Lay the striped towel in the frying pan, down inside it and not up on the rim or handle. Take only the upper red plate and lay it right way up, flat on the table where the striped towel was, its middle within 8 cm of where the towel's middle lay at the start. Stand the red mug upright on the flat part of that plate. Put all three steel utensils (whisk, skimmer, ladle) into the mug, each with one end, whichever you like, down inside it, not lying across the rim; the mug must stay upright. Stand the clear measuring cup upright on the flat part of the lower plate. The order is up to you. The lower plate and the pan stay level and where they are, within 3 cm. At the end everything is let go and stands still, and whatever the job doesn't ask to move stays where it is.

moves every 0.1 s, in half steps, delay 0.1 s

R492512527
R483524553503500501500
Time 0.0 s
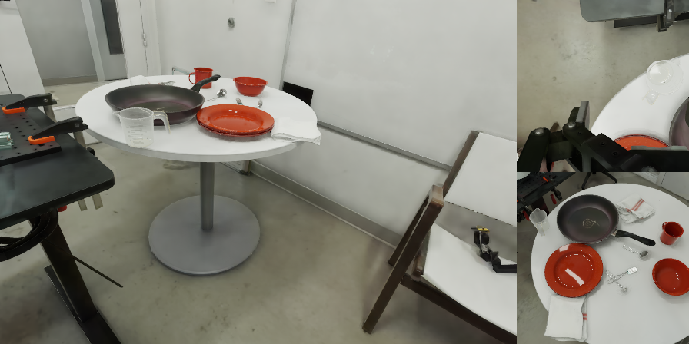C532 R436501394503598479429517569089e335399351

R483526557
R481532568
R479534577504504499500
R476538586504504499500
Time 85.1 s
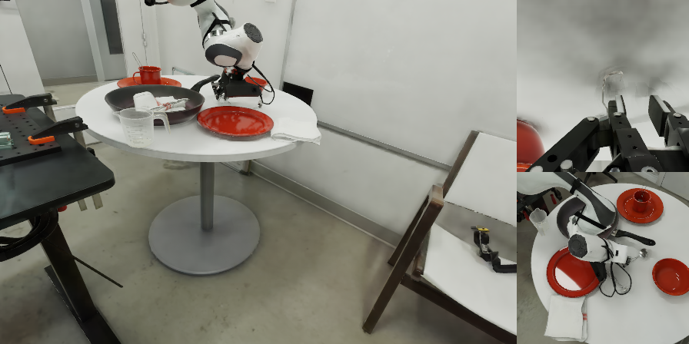C532 R469581519470578555412499453033e421475403

R536492507490502492500
R528498505492502496500
R520500508
R514502510
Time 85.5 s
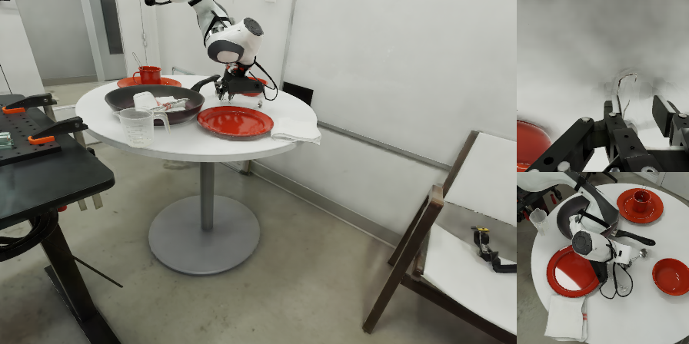C532 R472582519474582551411500454036e419475406

R511504509
R510504508
R510502508
R507502507
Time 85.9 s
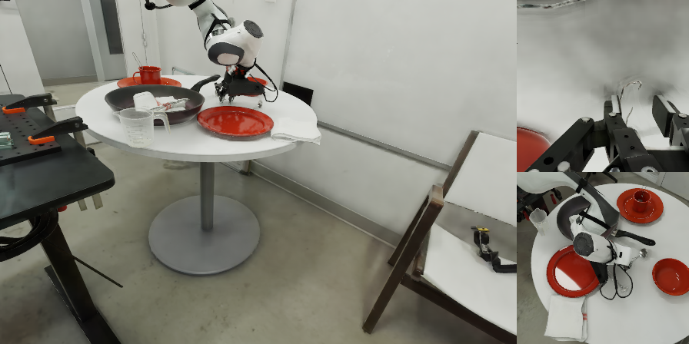C532 R473584519474582551411500455036e419477407

R507502507
R506504506
R506504506
R505504504
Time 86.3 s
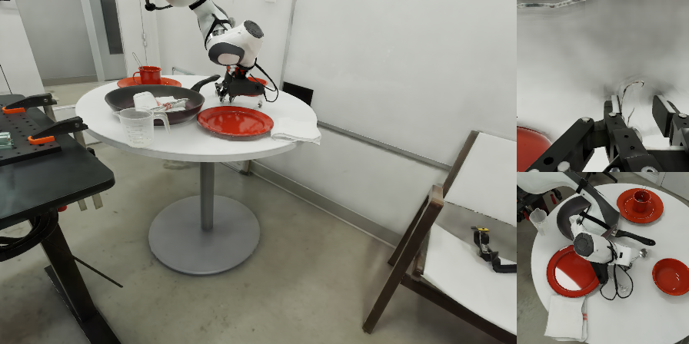C532 R473584519474582551411500455036e419477408

R505504504
R505504504
R505504504
R504504502
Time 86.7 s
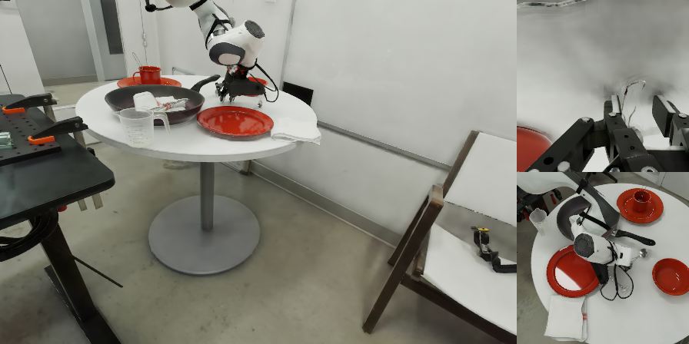C532 R474584519474582551411500454036e419478408

R501504502500500500464
R500504500500500500464
R499504498501500502467
R496504498501500502476
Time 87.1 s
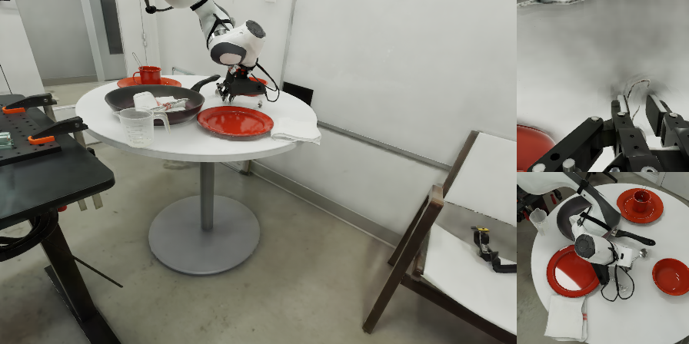C532 R474584520474582551411500454019e418479409

R499504498500500500485
R499504498500500500488
R499504498500500500488
R499504498500500500488
R499504498
R499504498
R499504498
R499504498
R499504498
R499504498
R499504498
R499504498
R499504498
R499504498
R499504498
R499504498
R499504498
R499504498
R499504498
R499504498
R499504498
R506480484
R513454469
R516408463
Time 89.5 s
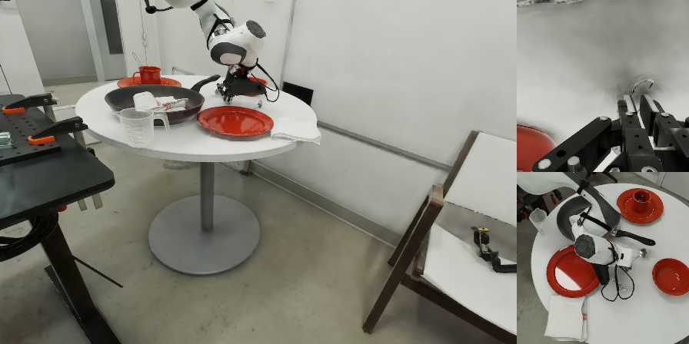C532 R474584520474582551411500454012e418478408

R516364460
R499322469498504504490
R484346480
R464340483496506508490
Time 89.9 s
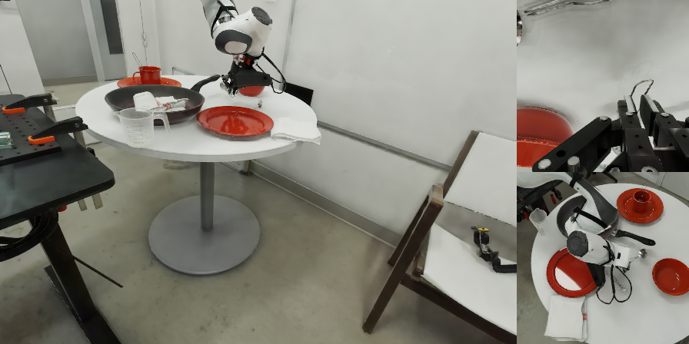C532 R480572517475582551410500456012e419470405

R438356491489516512490
R417358495483528518490
R404378497478536522490
R401400497476540521490
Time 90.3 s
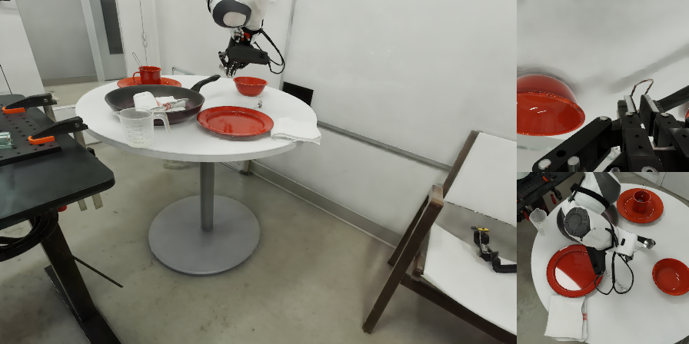C532 R475554519475583550406493466012e417456404

R405428494472542519490
R411446493471544517490
R415456495472546516490
R418458497474548515490
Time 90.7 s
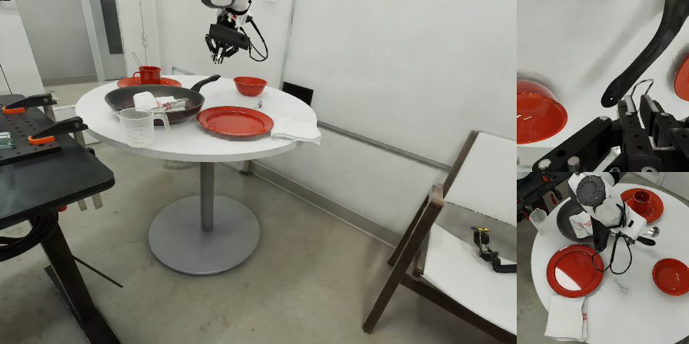C532 R462547521474586544403477487012e411444406

R420456499475548517490
R421456498477548516490
R421454498477548516490
R421456498475548517490
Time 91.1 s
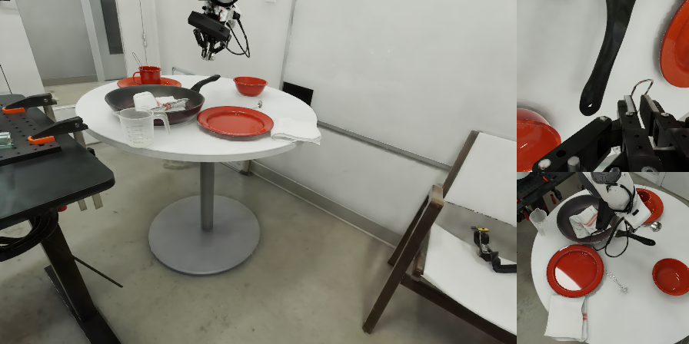C532 R450545524474589538406467513012e404439410

R421456498475548517490
R418456497475546517490
R416456497475546520490
R415456495475546520490
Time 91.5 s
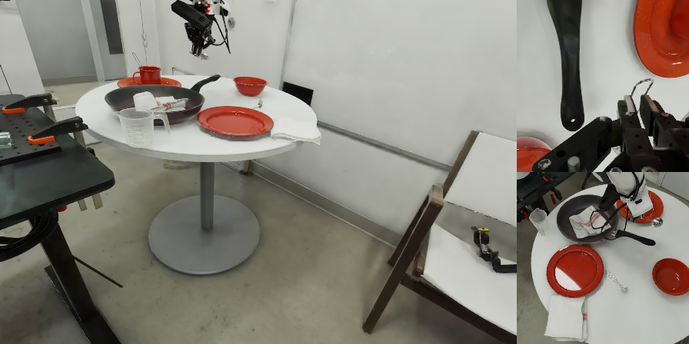C532 R440543527475591533416463539012e398435414

R416456494475546520490
R416456494475546520490
R416456494473546521490
R416458494474546522490
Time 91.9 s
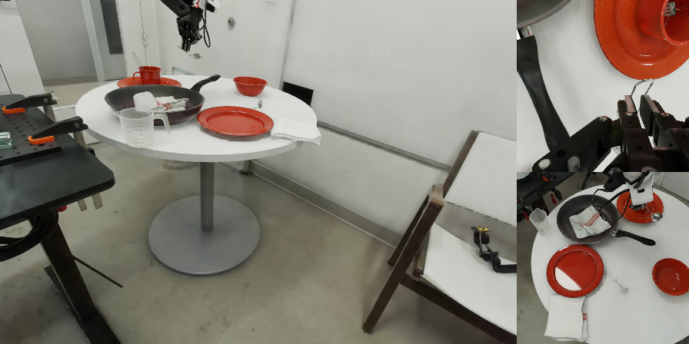C532 R429540530473592527431461561012e393432417

R417458495474546522490
R418458497476546521490
R418458500476546521490
R419456502476546521490
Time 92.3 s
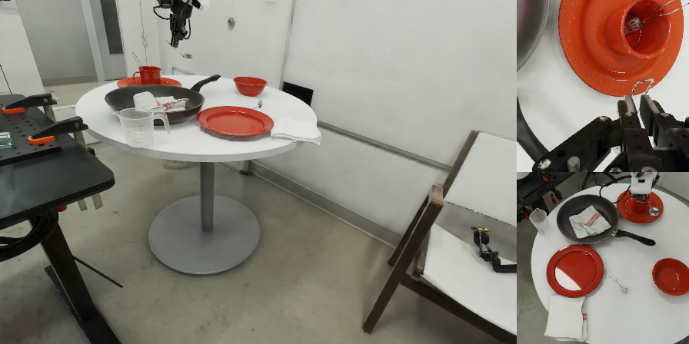C532 R417538532469592522452464580012e388431419

R419456502474546522490
R420456503474546522490
R421456505476546521490
R420456506476546521490
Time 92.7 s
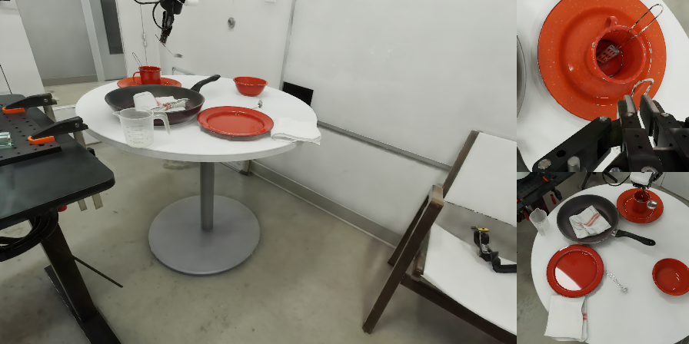C532 R406536535464591519475471593012e384430421

R420458506476546521490
R421458505475546524490
R421458505475546524490
R421456505475546524490
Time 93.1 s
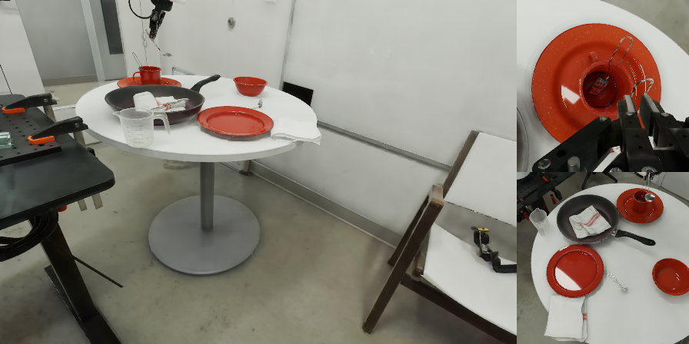C532 R395534538458589517500482598012e380430423

R423462504476546521490
R424468505476544521490
R441490499481534518490
R458512495485524513490
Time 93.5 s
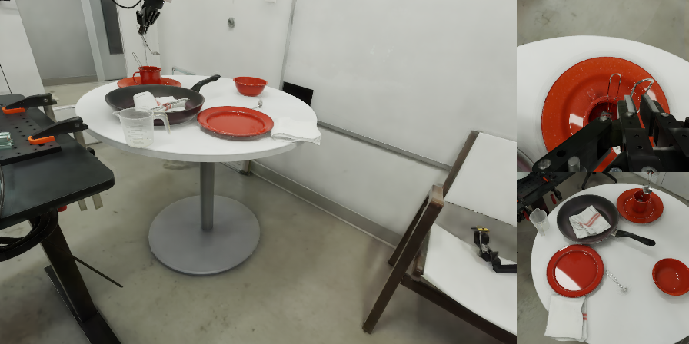C532 R384532541453587517523494597012e378430425

R476532490491516508490
R487544487494510506490
R492548491498506504490
R494548494499506503490
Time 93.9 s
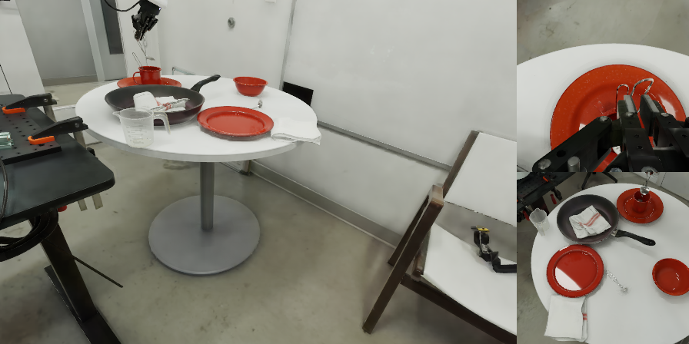C532 R381538540451586515530501595012e377432427

R497546495
R498546497
R498526497
R501522497506500501490
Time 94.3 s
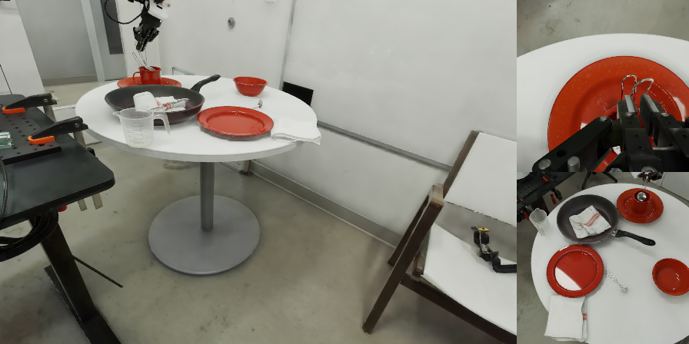C532 R381548539451586514532503595012e379436429

R502516499507500503490
R504514499507500503490
R503508501507500503490
R503504501507500503490
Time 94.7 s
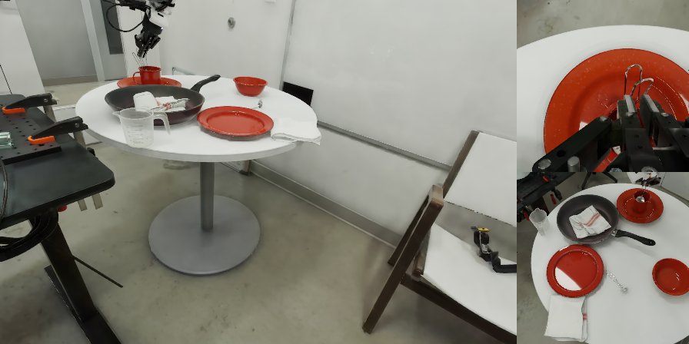C532 R382554538451586514532503595012e379439430

R501500502507500503490
R501498502507500503490
R504498502507500503490
R504500502507500503490
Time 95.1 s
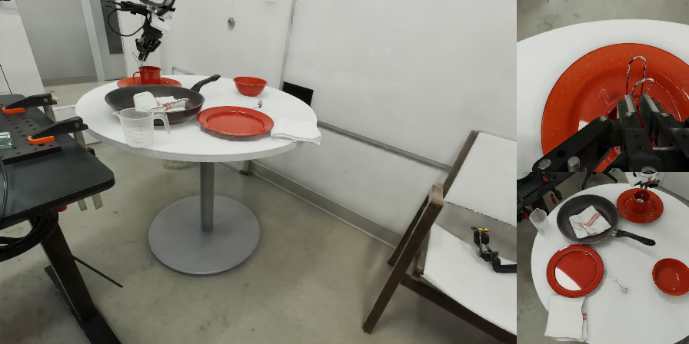C532 R383557538452586514532502595012e380440431

R504498502507500503490
R502494503507500503490
R501488504507500503490
R499484506505500504490
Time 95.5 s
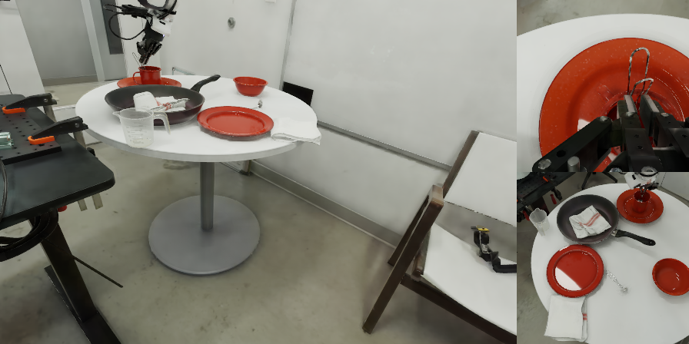C532 R384559538452586514532502595012e380441431

R498482504505500504490
R498480504505500504490
R497482502
R494484499
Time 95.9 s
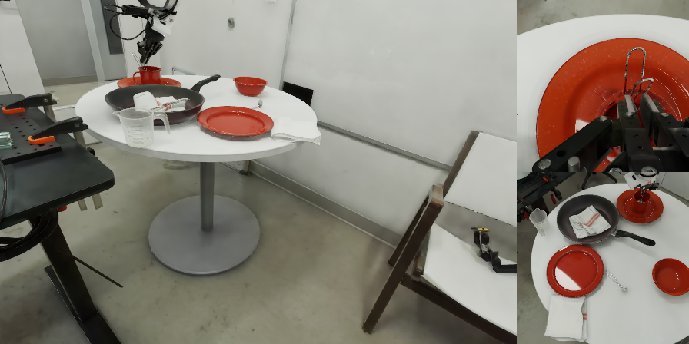C532 R384559538451586515532501595012e381441431

R493488497
R495490496
R496494493
R497496492
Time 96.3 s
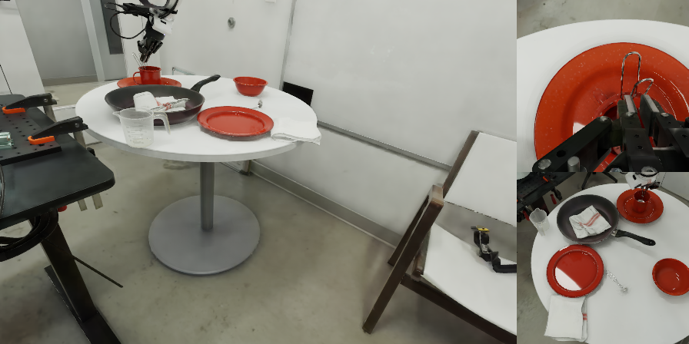C532 R384557539450585517532500595012e381441431

R497498492
R497500492
R499500496
hold
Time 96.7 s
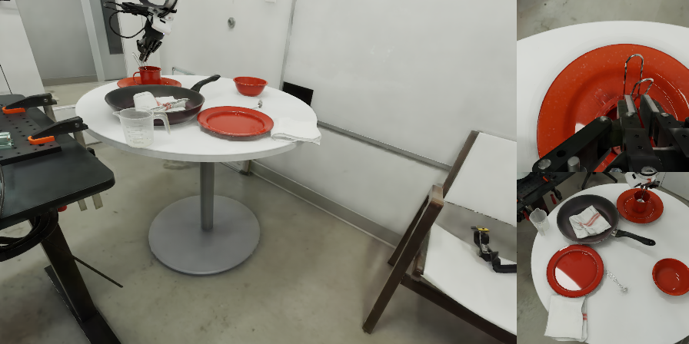C532 R383557538450585516532501595012e381440430

hold
hold
hold
R501502502502500499518
R501500502502500499518
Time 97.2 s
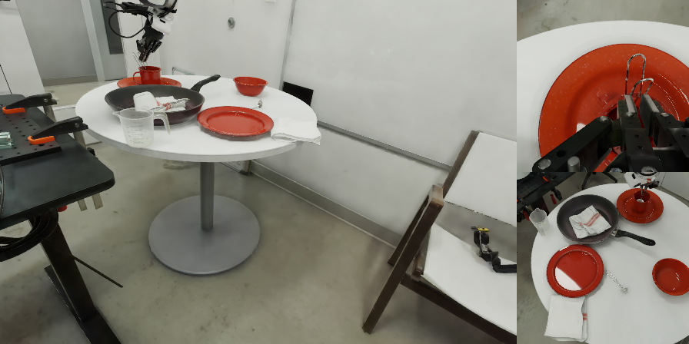C532 R383557538450585516532501595012e381440430

R501500502500500500518
R500500500500500500509
R506466498
R512434497
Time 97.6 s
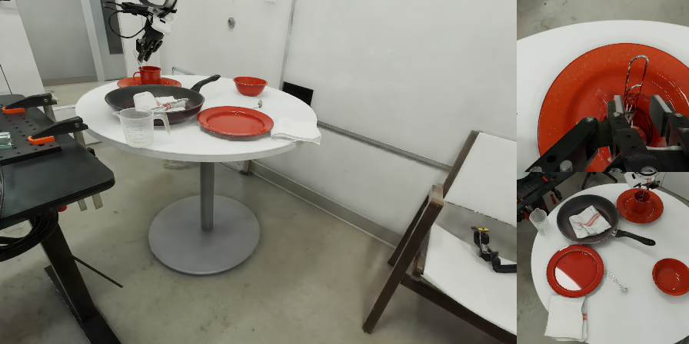C532 R384556538451585517532500595030e381439430

R525394490500500500506
R533366480498498501506
R560374464496496498500
R586394452494492492500
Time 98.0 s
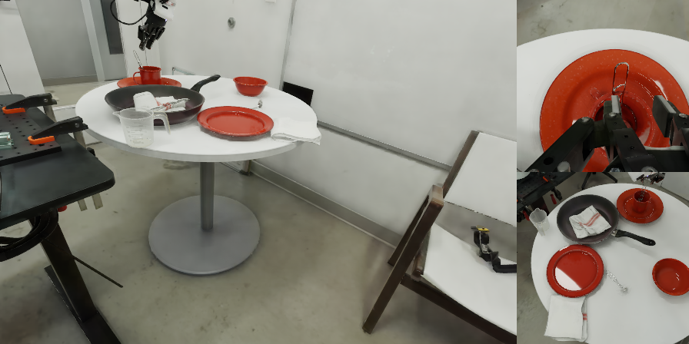C532 R388542539451585519532497595036e381434426

R597448444495486482500
R597494447498478475500
R573520458498478475500
R569534463499474474500
